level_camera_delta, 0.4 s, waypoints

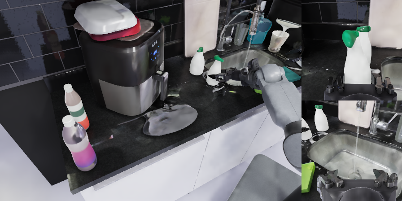R 709 563 922, -70 60 39, 49 0 87, 89. L 315 603 842, -54 43 73, 80 -1 60, 61. Camera 842, -1 68 73, 100 2 0

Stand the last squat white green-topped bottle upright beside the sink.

L498509500500500501484
